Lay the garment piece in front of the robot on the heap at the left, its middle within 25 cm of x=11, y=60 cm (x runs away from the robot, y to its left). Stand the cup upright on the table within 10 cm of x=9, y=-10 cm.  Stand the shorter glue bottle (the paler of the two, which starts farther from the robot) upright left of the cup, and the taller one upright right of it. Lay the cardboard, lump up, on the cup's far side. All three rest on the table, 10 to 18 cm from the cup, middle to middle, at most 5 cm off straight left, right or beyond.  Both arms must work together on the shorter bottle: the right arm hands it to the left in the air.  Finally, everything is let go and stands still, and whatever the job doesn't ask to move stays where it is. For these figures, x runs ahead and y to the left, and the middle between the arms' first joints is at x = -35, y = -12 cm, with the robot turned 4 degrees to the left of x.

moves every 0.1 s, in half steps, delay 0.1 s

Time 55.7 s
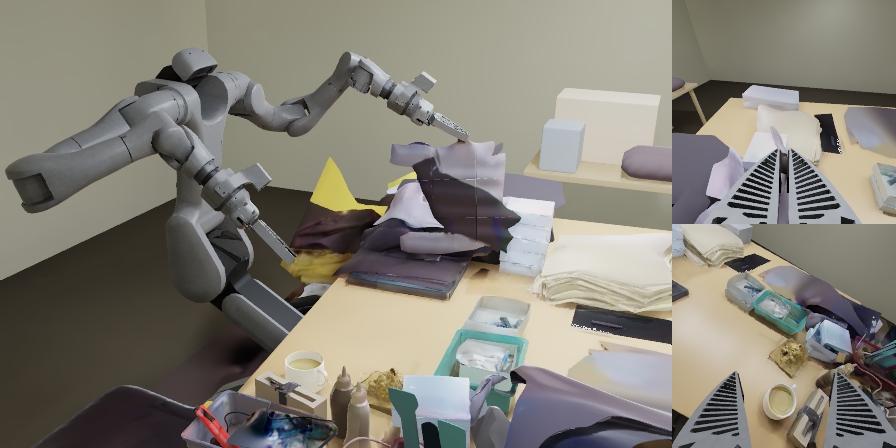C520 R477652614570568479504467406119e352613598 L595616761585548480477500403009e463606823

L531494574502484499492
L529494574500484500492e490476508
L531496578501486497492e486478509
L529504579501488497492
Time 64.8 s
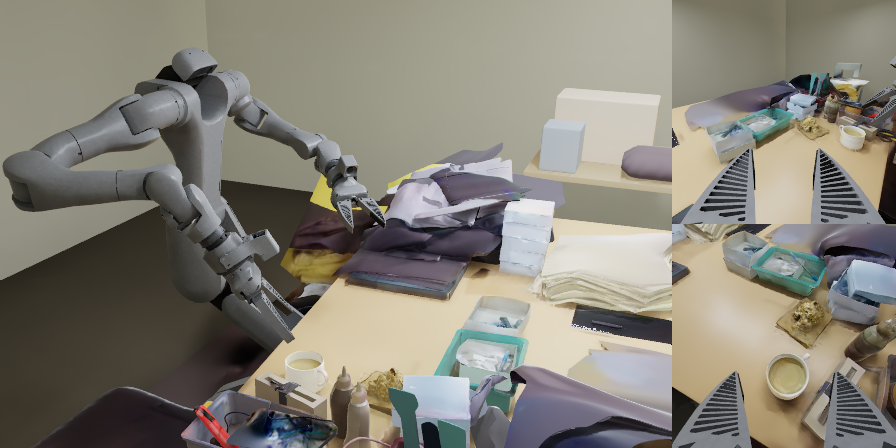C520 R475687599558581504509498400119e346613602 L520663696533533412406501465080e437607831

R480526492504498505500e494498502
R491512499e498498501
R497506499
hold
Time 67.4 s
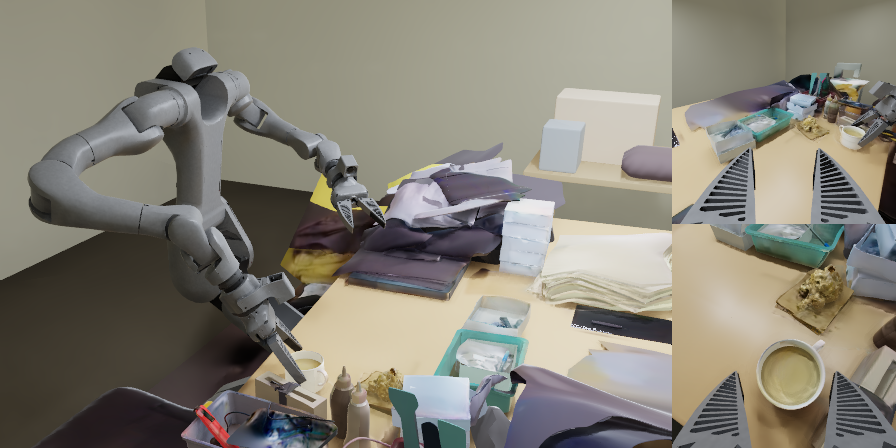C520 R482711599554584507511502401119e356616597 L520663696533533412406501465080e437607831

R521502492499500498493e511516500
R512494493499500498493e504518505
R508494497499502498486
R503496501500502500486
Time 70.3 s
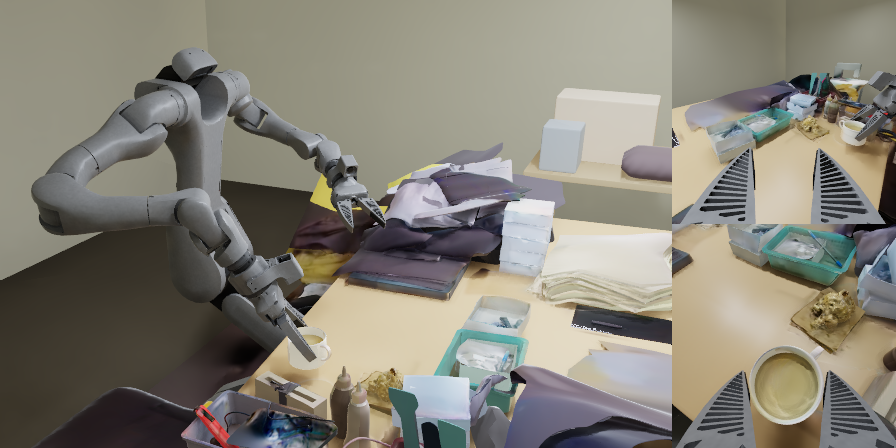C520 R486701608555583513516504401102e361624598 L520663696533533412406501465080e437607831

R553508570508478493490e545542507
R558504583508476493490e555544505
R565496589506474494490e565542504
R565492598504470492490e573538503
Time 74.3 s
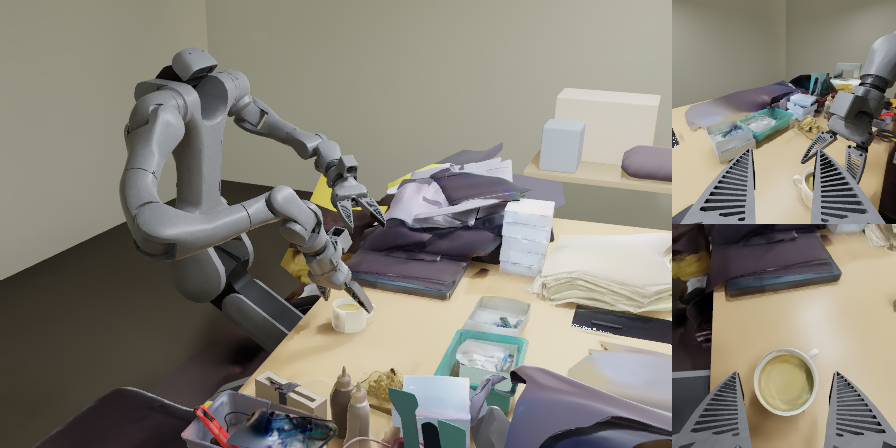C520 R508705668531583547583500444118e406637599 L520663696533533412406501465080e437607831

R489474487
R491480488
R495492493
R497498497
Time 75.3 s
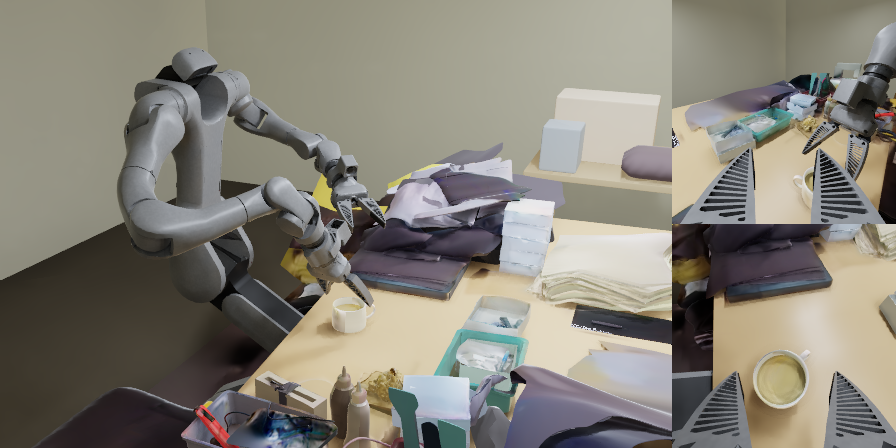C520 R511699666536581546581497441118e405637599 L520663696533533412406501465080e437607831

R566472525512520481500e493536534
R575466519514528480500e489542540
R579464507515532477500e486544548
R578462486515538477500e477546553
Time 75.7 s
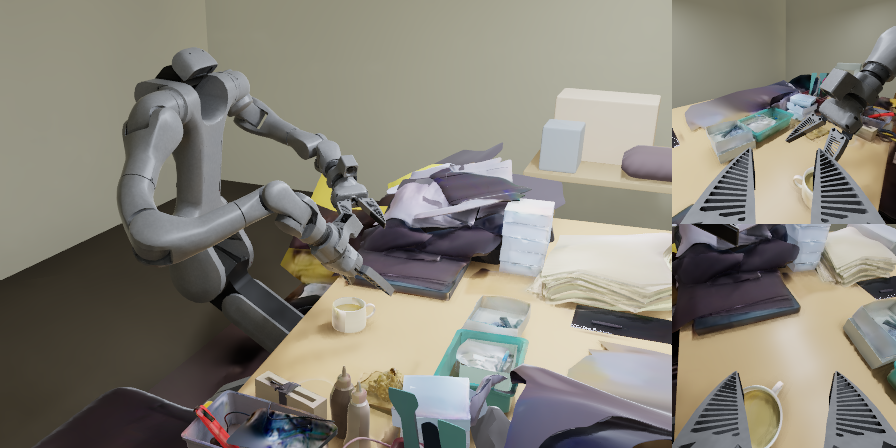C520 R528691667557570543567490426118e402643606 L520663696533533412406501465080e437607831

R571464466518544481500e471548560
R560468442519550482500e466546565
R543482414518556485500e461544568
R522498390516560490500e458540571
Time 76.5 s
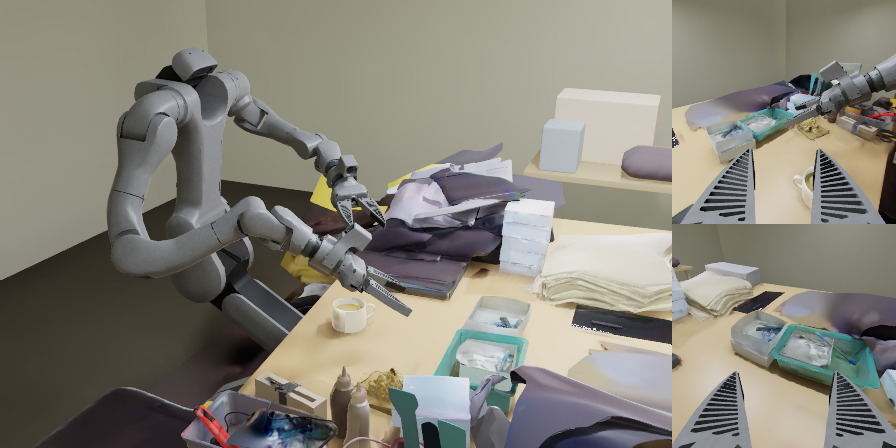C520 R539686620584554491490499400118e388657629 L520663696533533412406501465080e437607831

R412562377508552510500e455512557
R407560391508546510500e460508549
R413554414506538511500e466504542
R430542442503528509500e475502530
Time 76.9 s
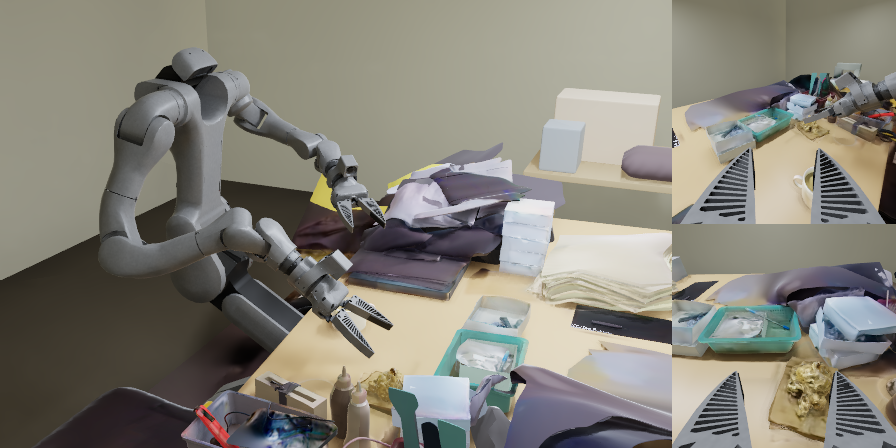C520 R523696598574559469461501408118e382659638 L520663696533533412406501465080e437607831

R455526470502516506500e483500519
R481512490503506501500e491500510
R495502498
hold
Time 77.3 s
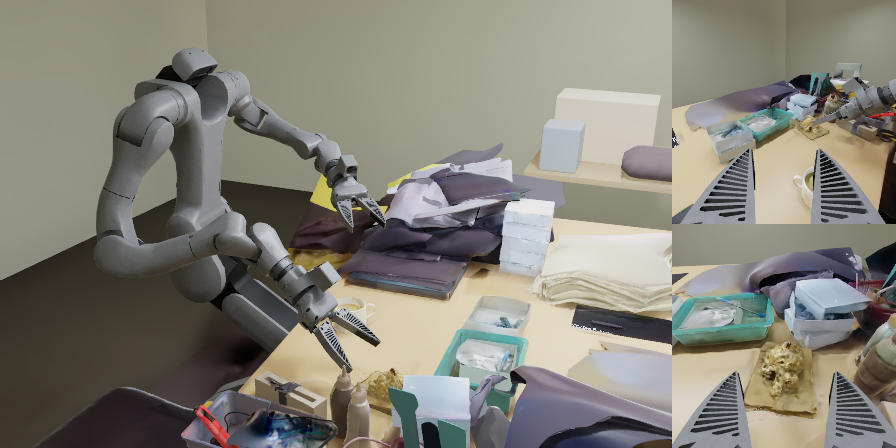C520 R516700592569562462452500412118e379660641 L520663696533533412406501465080e437607831

hold
hold
R508508497500500500490
R516516492500500500490
R523518487500500500494
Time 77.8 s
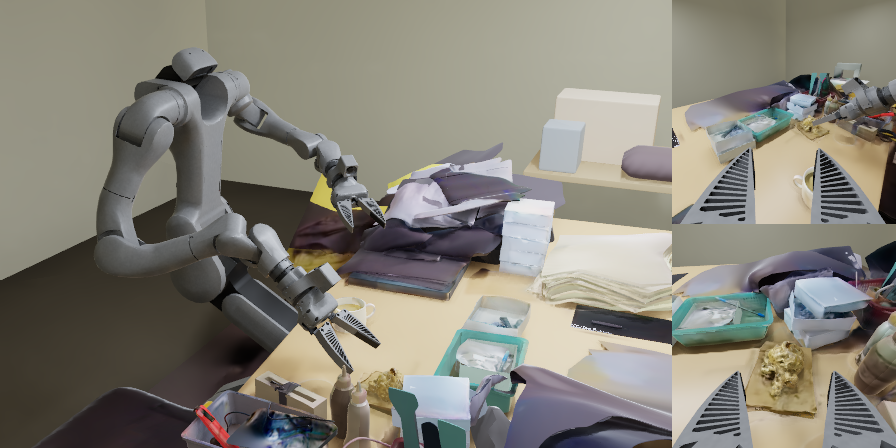C520 R516701592569562463452501412111e380660641 L520663696533533412406501465080e437607831

R516508490
R516508492
R520514491
R523516487
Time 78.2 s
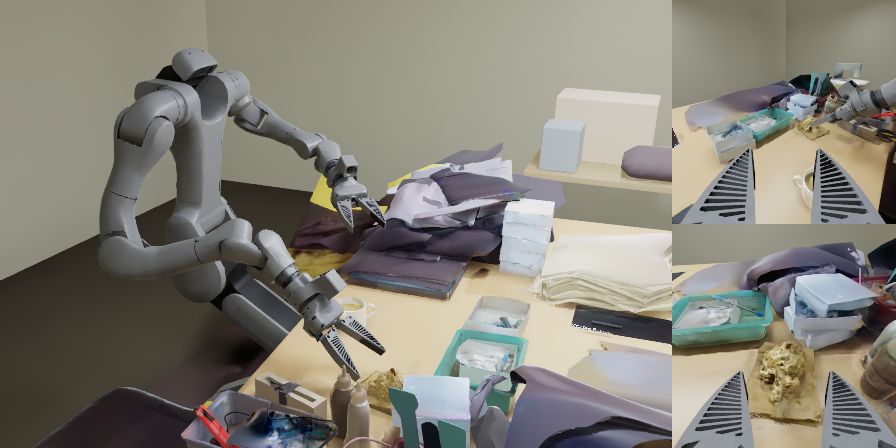C520 R520705590569562463452501412108e383660640 L520663696533533412406501465080e437607831

R523516487
R523516487
R523514487
R523514487
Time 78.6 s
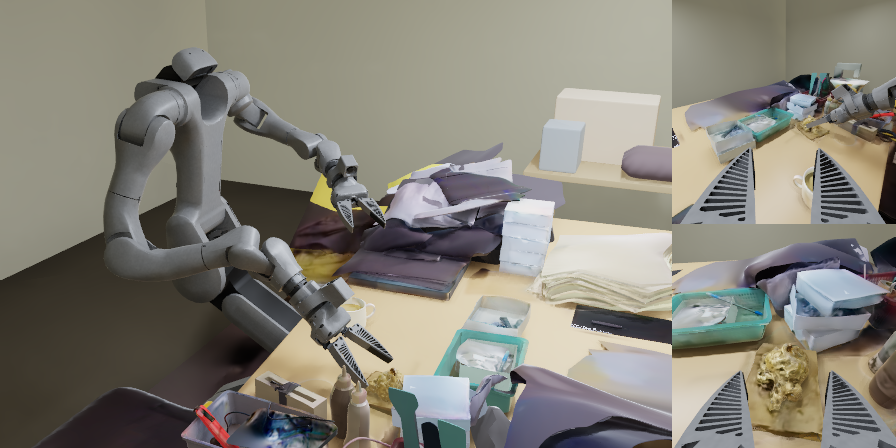C520 R524708588569562463452501412108e386660639 L520663696533533412406501465080e437607831

R525516487
R524516485
R522514485
R523514487
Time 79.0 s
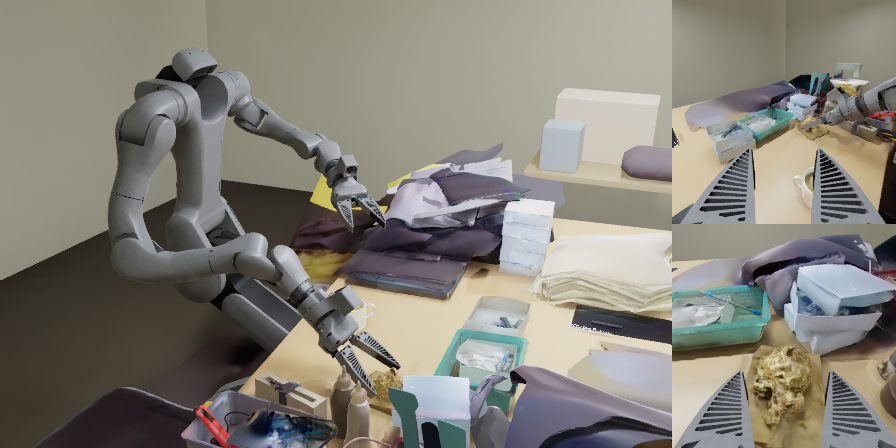C520 R528712585569562463452501413108e390660638 L520663696533533412406501465080e437607831

R523516487
R523514487
R516508492
R507500495497500499490
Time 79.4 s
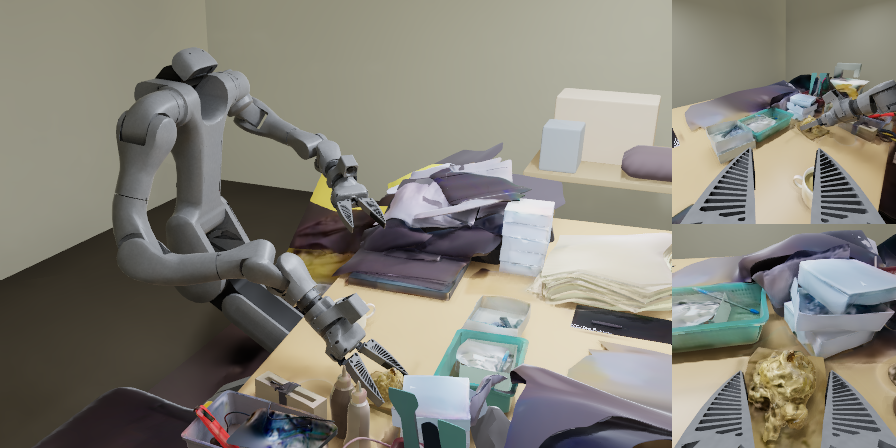C520 R532715583569562463452501413108e393660637 L520663696533533412406501465080e437607831

R504498499498500501490
R503500501500500500481
R501502502500500500481
R498504501500500500481
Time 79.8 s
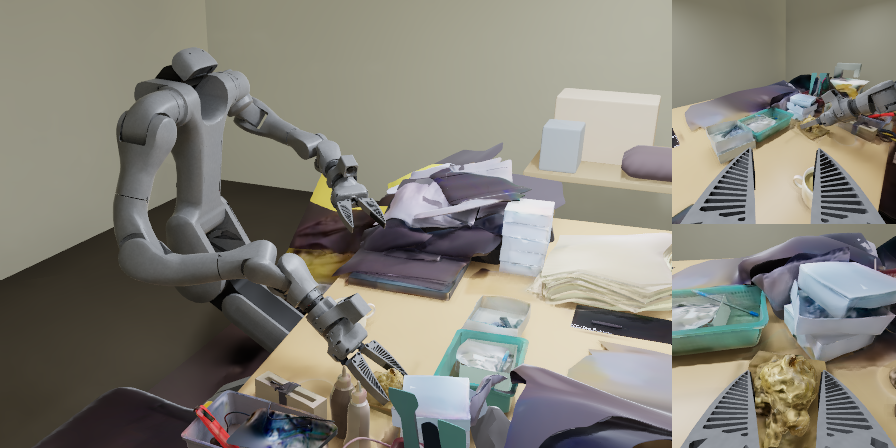C520 R533714583569562462452501413085e393660637 L520663696533533412406501465080e437607831

R498504501500500500481
R498502501499500503490
R498502501499500503490
R495492504500498500490
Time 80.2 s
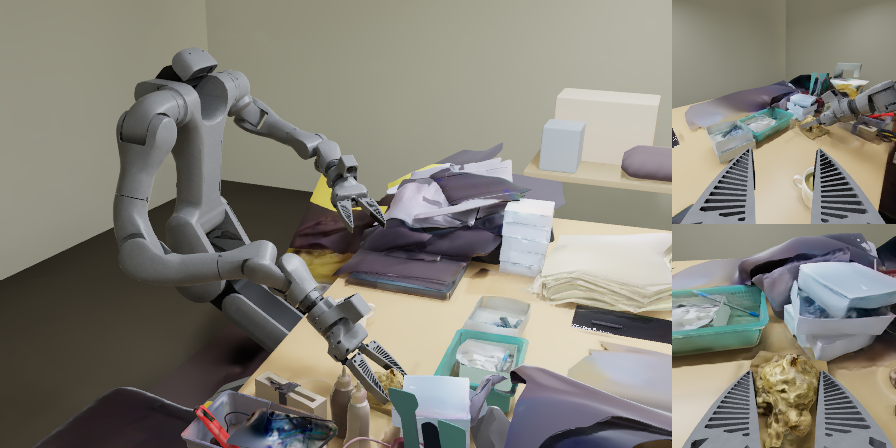C520 R533714583569561462451501413085e393660637 L520663696533533412406501465080e437607831

R492480507
R491472505
R491470503
R491472503
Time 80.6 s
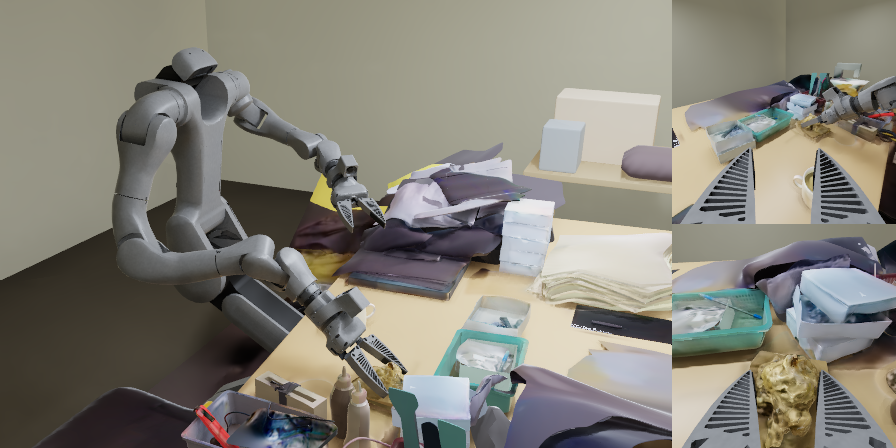C520 R531710585570561463452501412085e392660637 L520663696533533412406501465080e437607831

R491472505
R491476505
R491484505
R491490505
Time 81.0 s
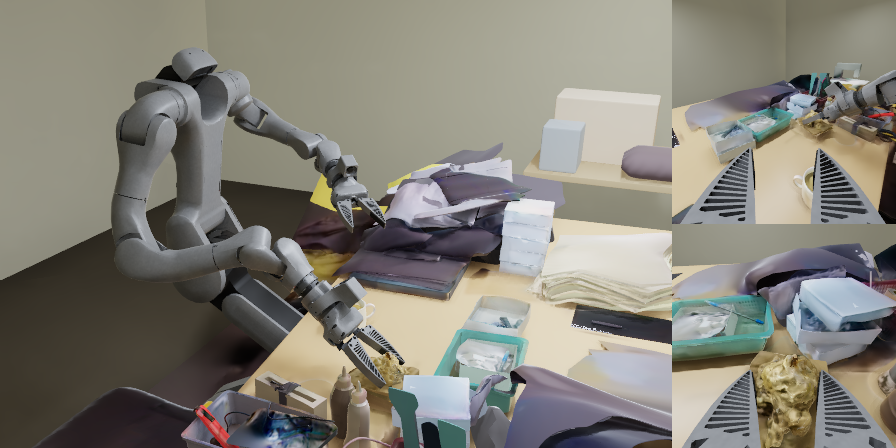C520 R530705586570561463452501412085e391660637 L520663696533533412406501465080e437607831

R491492505
R491494505
R493494505
R492494503
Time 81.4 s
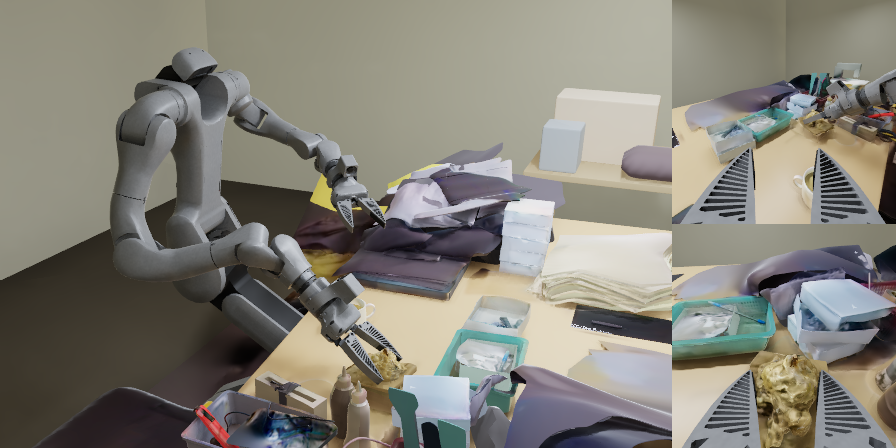C520 R529704587570561463452501412085e390660638 L520663696533533412406501465080e437607831

R494494502
R494496502
R494496502
R494496502
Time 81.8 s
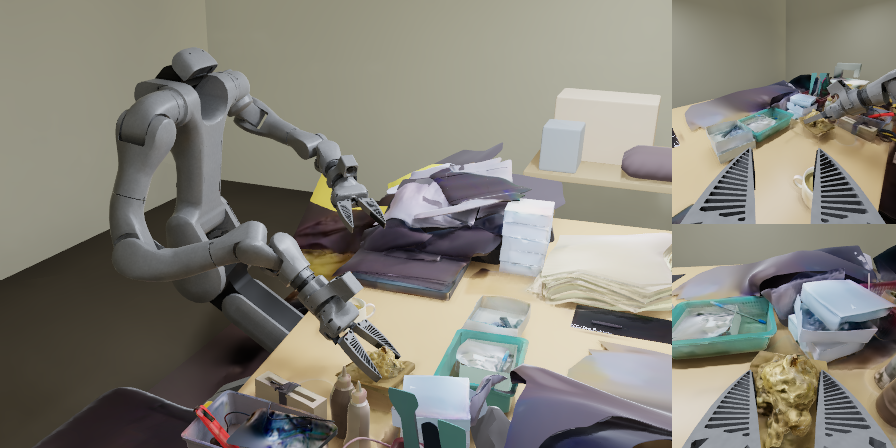C520 R528704588570561463452501412085e390660638 L520663696533533412406501465080e437607831

R494496502
R494496502
R494496500
R496496499
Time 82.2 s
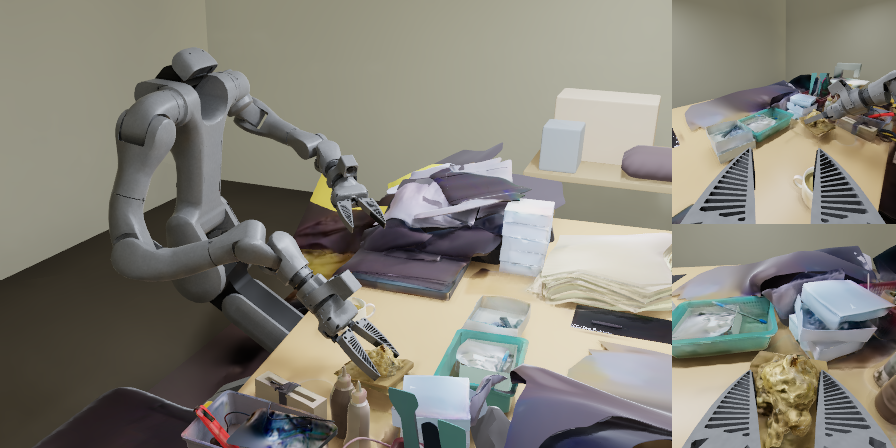C520 R527703589570561463452501412085e389660639 L520663696533533412406501465080e437607831

R496496499
R494496502
R494496502
R494496502
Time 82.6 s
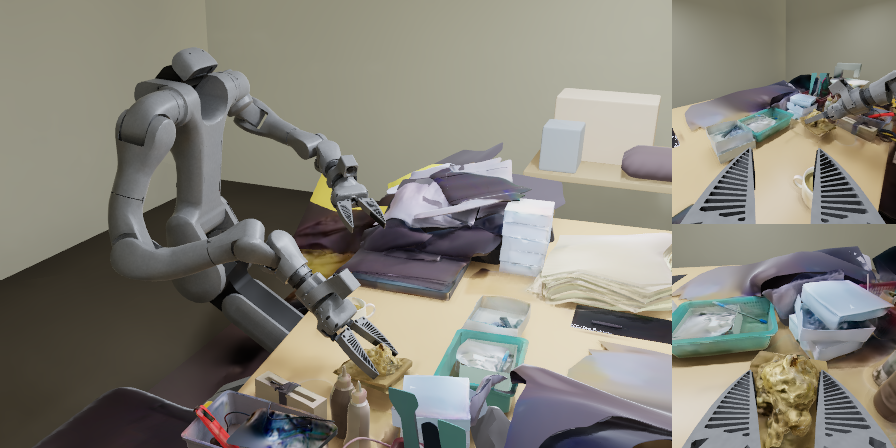C520 R527703589570561463452501412085e389660639 L520663696533533412406501465080e437607831

R496496499
R497498499
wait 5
R516502526500496500490e510502503
R557508598502480499490e527502503
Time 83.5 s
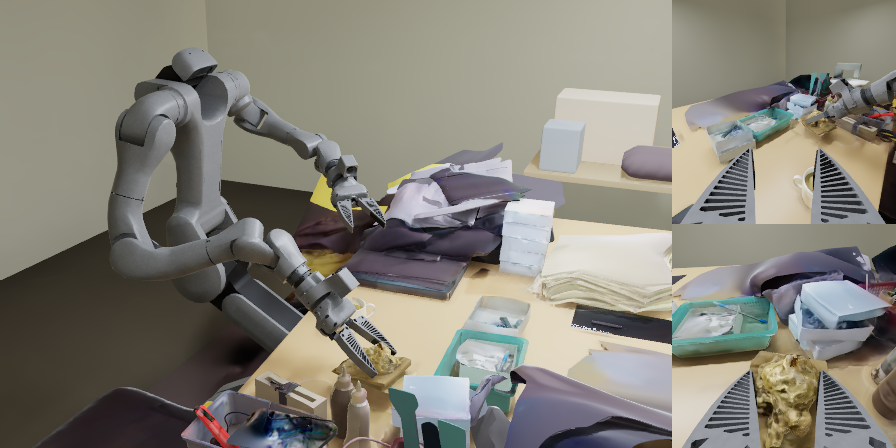C520 R527703591570562464453501412085e390660640 L520663696533533412406501465080e437607831

R598512681504460499490e546502503
R611508728501450497490e558500500
R596504733499448496490e559498498
R569500694497456497490e551496494
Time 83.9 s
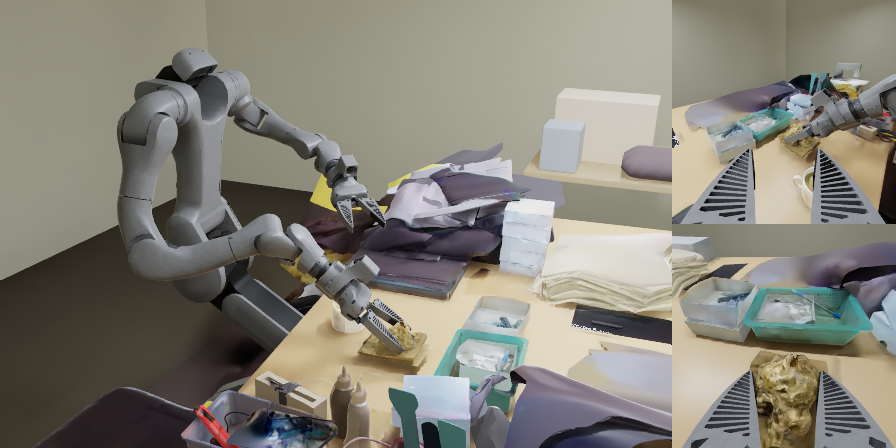C520 R544708637577563490485503401084e397660640 L520663696533533412406501465080e437607831

R541498617495472498490e537496495
R521494541497488497490e518498496
R512492504
R506496498
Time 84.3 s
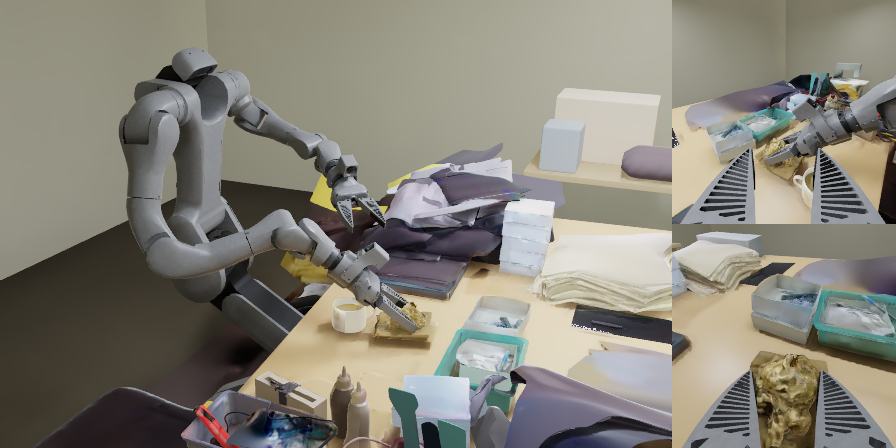C520 R549708652578562498497501400084e402660640 L520663696533533412406501465080e437607831

R506496498
R504496499
R504496499
R504498499
hold
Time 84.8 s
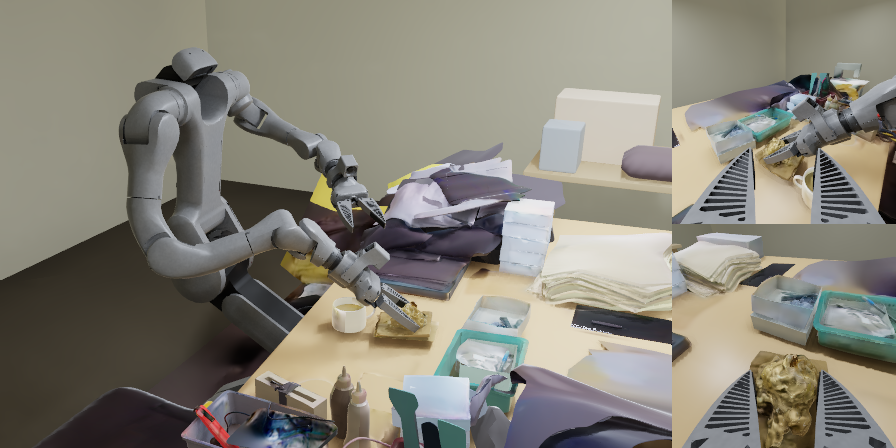C520 R549708652579562498497501400084e402660640 L520663696533533412406501465080e437607831

hold
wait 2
R500512500
R500524500
R498528501
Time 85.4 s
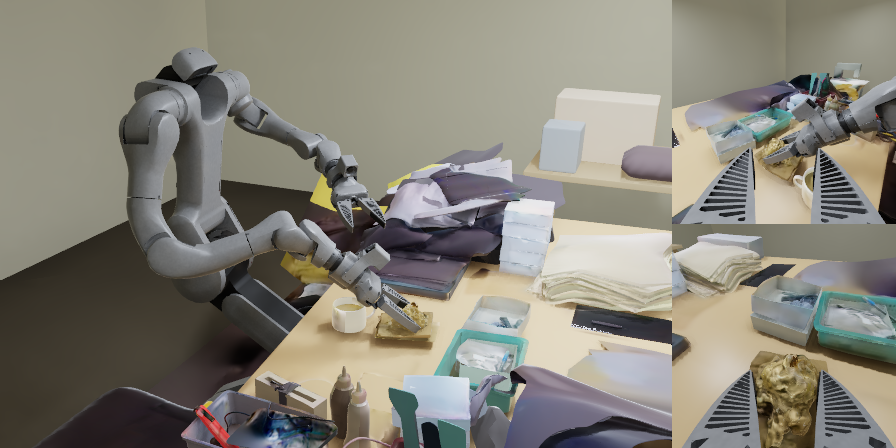C520 R550709652579562498497501400084e402660640 L520663696533533412406501465080e437607831

R498526501
R496526499
R496518499500502500536
R496508501501502502536
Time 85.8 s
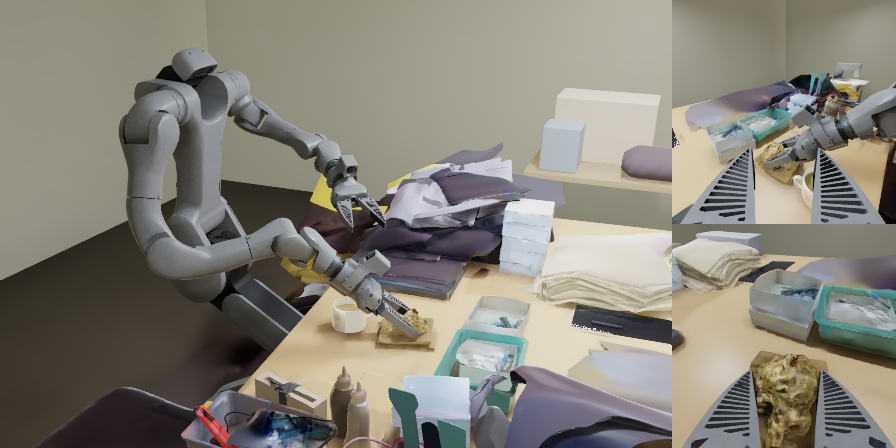C520 R550713651579561498497501400096e401660640 L520663696533533412406501465080e437607831

R496504501501500502524
R496504501
R497504499
hold
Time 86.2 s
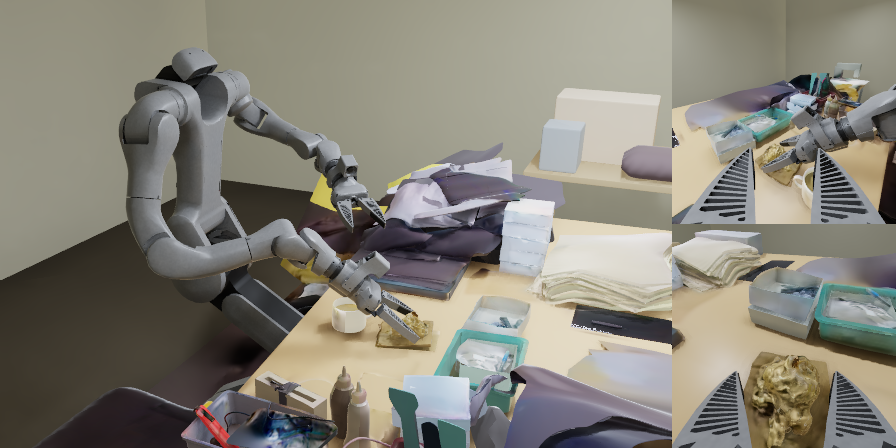C520 R550713652579562498497501400118e401660640 L520663696533533412406501465080e437607831

hold
R492492501
R485482499
R480478499
R478480499
R478480499
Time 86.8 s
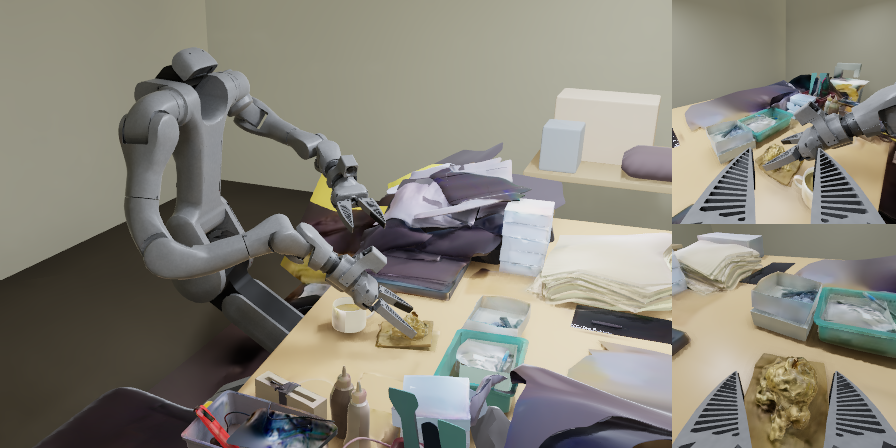C520 R548710652579562499497501400118e399660640 L520663696533533412406501465080e437607831

R482482498
R487480498
R487476498
R487474500
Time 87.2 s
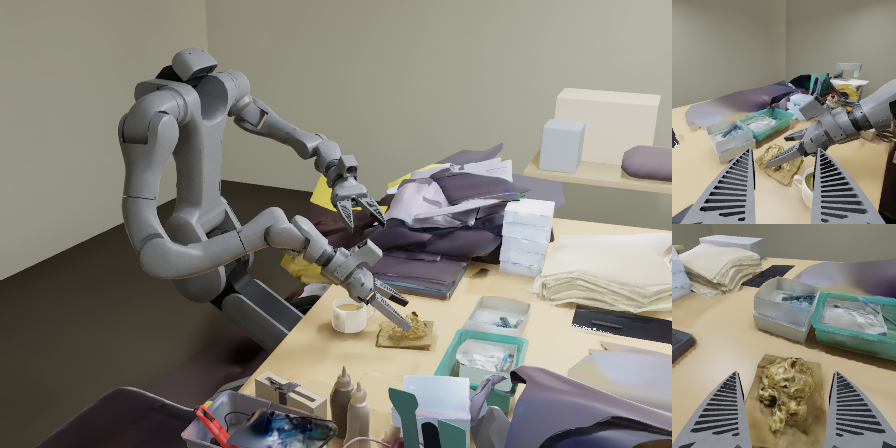C520 R544704652579562498497501400118e398660640 L520663696533533412406501465080e437607831

R487474500
R490474502
R490478502
R494488502
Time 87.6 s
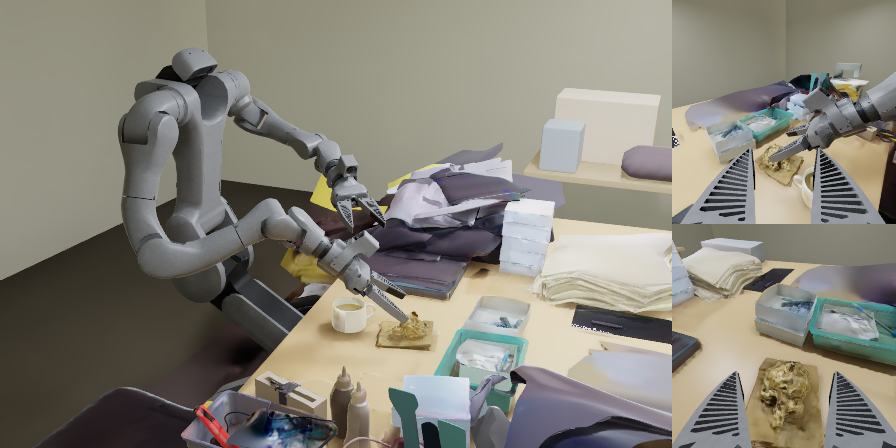C520 R543700652579562498497501400118e397660640 L520663696533533412406501465080e437607831

R496496501
hold
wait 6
R502498493502502499500e496500501
R502492476505506496500e489502506
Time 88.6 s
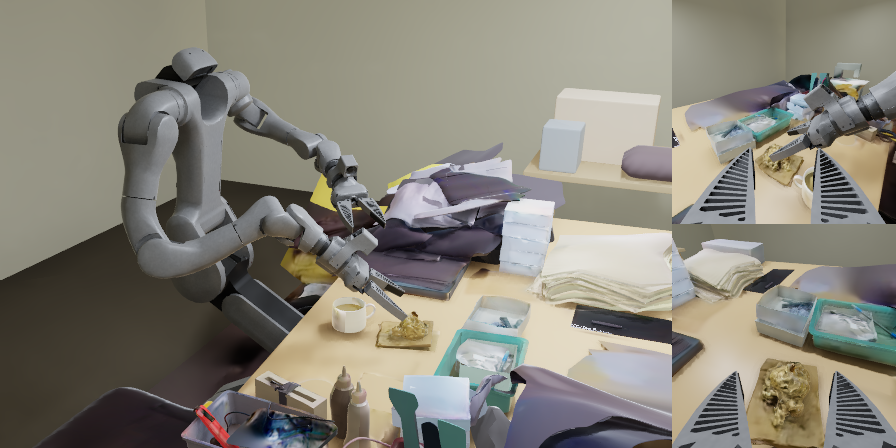C520 R542698651579562498496501400118e396661641 L520663696533533412406501465080e437607831

R500486453510510492500e479502512
R497480427513514489500e468504516
R485478401515516488500e458502520
R468478378514518486500e449502523
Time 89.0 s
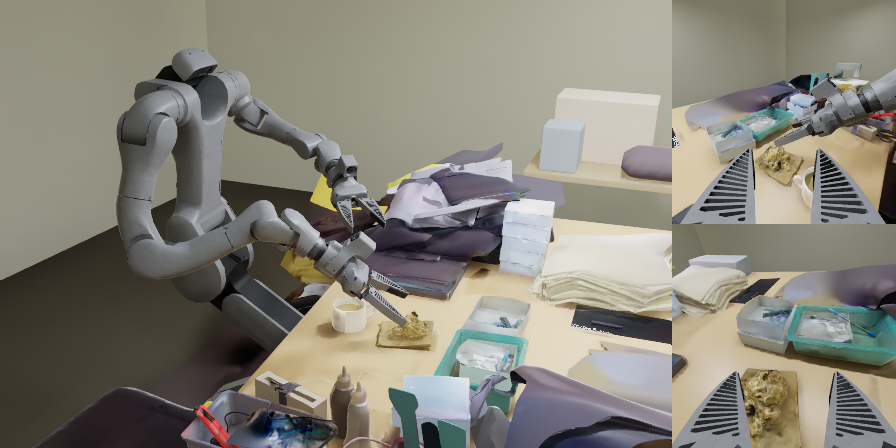C520 R542694635582556495487510401118e391661643 L520663696533533412406501465080e437607831

R447484355510522486500e439500526
R423490343504522488500e431496527
R400492336499522492500e428492524
R379494338495520493500e425488523
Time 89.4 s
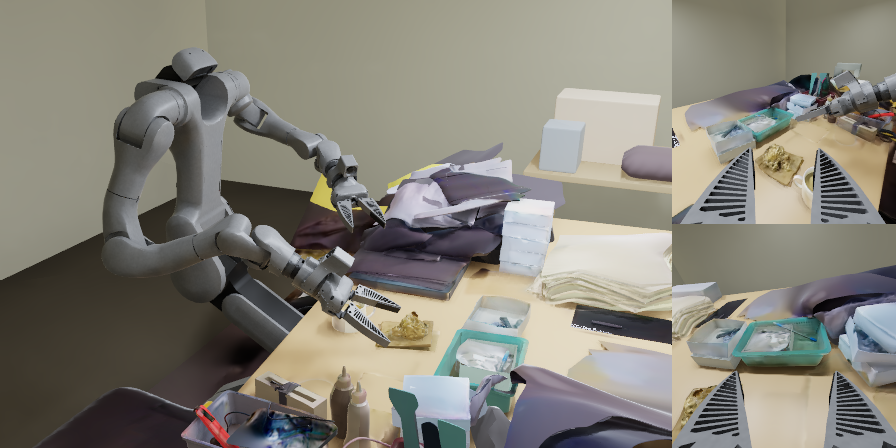C520 R527689600585549482472514405118e379660647 L520663696533533412406501465080e437607831

R364494349490516497500e425484523
R358496369488512502500e427482522
R365494394487510505500e437480519
R383494417487508505500e445482518
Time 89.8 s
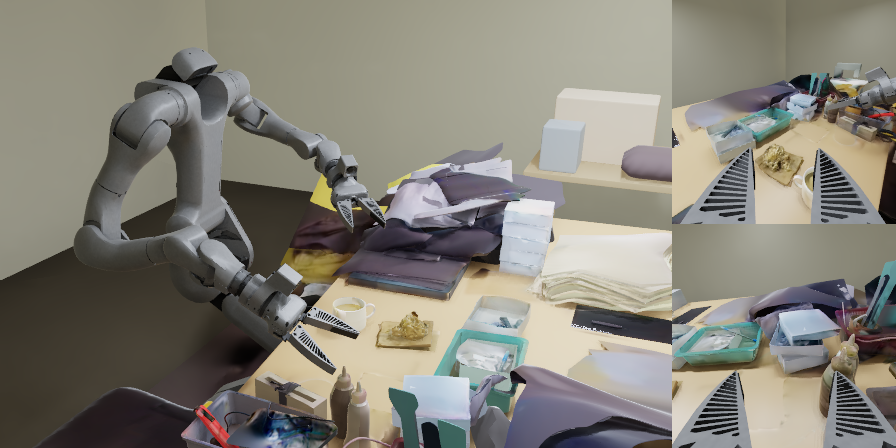C520 R499687570583547469462507408118e367657650 L520663696533533412406501465080e437607831

R409496442489504506500e458484513
R446498469493502505500e475490507
R482498492e491496503
hold
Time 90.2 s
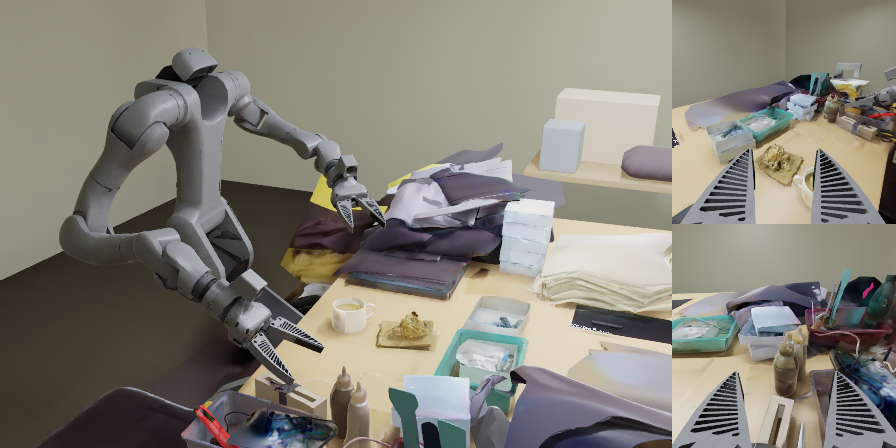C520 R486687562580548465459501409118e360655652 L520663696533533412406501465080e437607831

R502496499
R502496499
R502496499
hold
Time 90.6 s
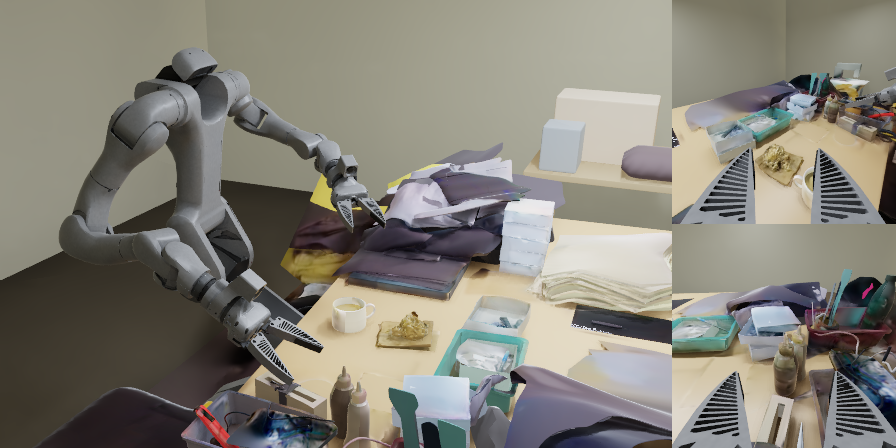C520 R486686562581548465459501409118e360655652 L520663696533533412406501465080e437607831

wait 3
R507508495500500500494
R516516492500500500494
R523520494500498500488
R523516494499500498488
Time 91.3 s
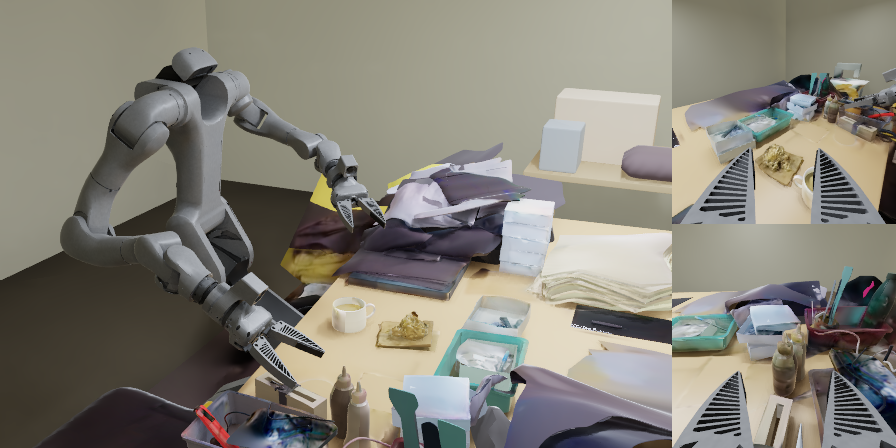C520 R488689561580548465459501409110e361655652 L520663696533533412406501465080e437607831

R525514493499500498488
R528512490500500500488
R529512487500500500488
R527512488500500500492
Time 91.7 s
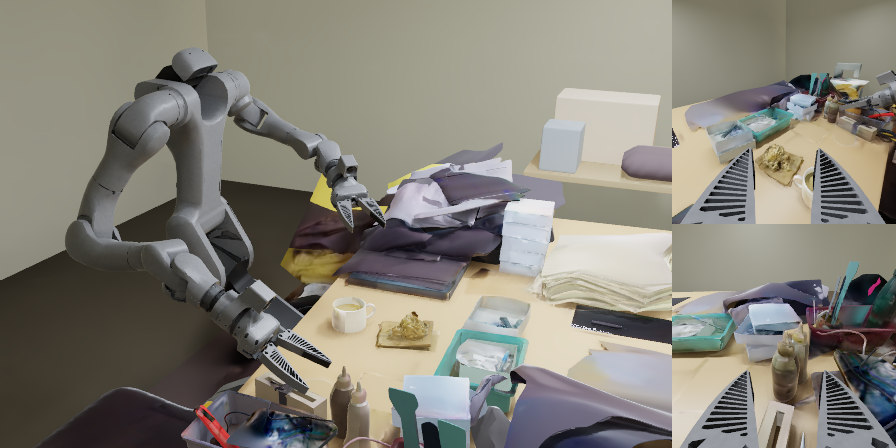C520 R493692559581547465460501408087e365657650 L520663696533533412406501465080e437607831

R526512489
R527510488
R529510487
R529510487
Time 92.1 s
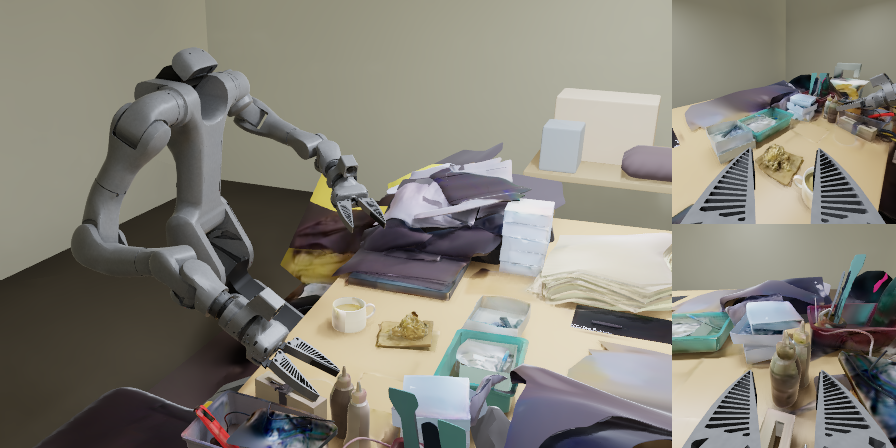C520 R496695557581548465460501408084e369658648 L520663696533533412406501465080e437607831

R530510489
R530510489
R529510487
R529510487
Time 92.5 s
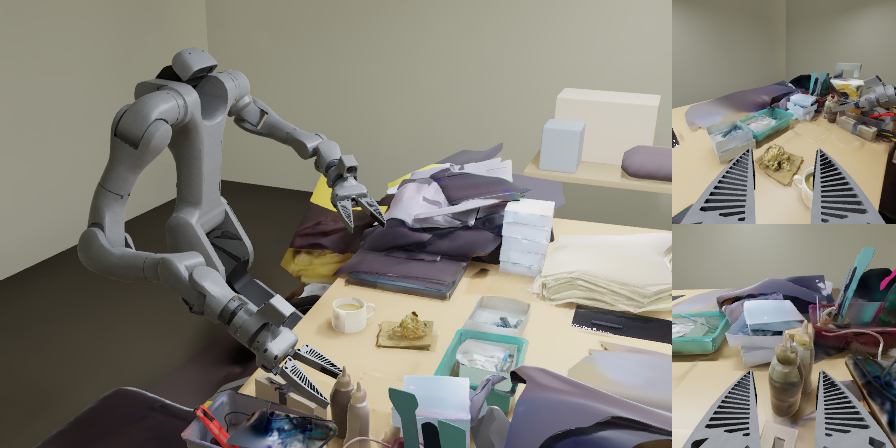C520 R502698555581548465460501408084e374659645 L520663696533533412406501465080e437607831

R527510488
R526508489
R516504492500500500494
R509500497500500500494
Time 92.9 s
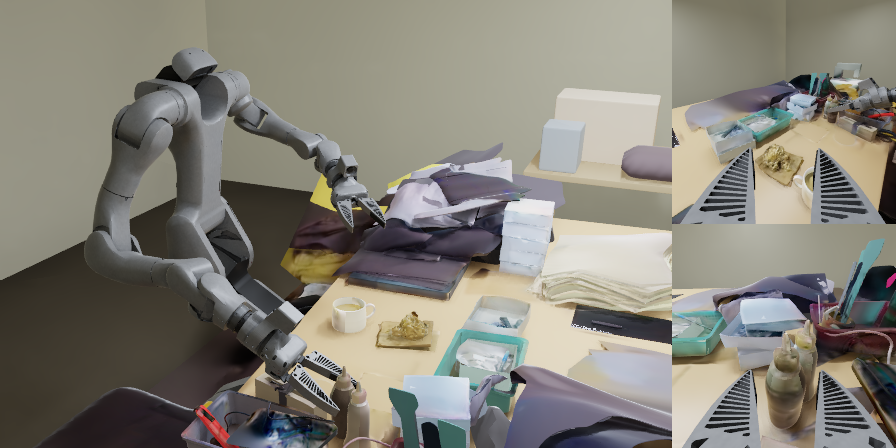C520 R506700553581547465460501409081e377659644 L520663696533533412406501465080e437607831

R506498500500500500488
R504500501500500500488
R503500501500500500488
R503502501500500500488
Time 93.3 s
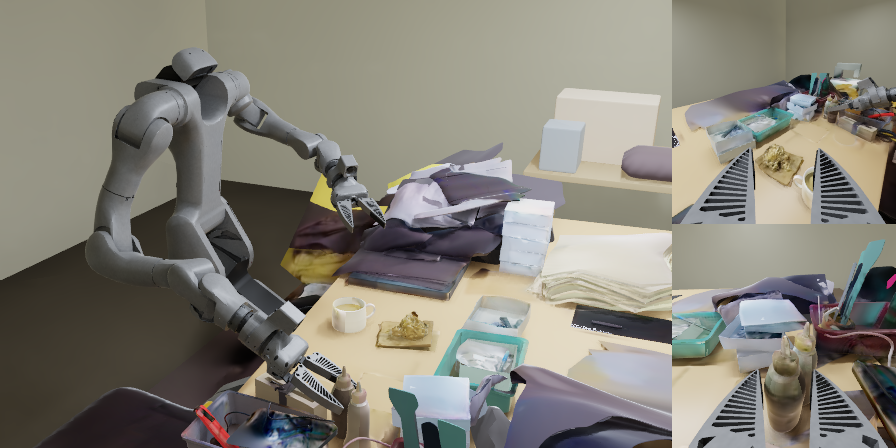C520 R506700552581547465460501409064e378659643 L520663696533533412406501465080e437607831

R503500501500500500488
R502498499500500500488
R502498499500500500488
R500500500500500500488
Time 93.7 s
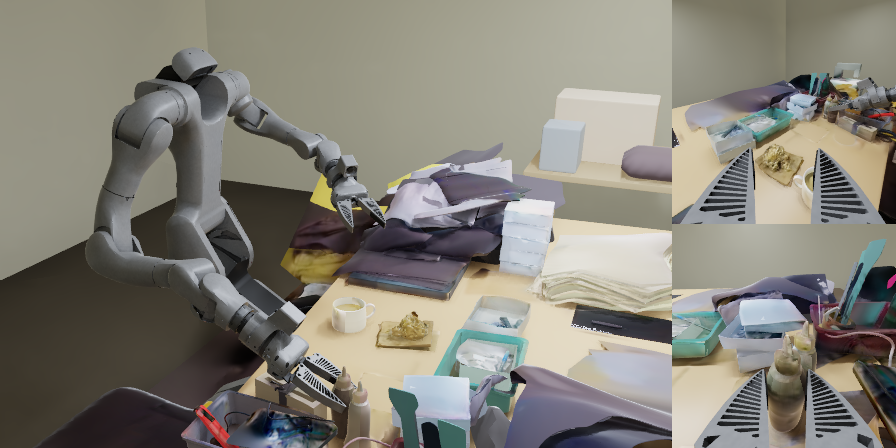C520 R506700552581547465460501409051e378659643 L520663696533533412406501465080e437607831

R501500502500500500488
R501500502500500500494
R500500500500500500494
R501488502500500500494
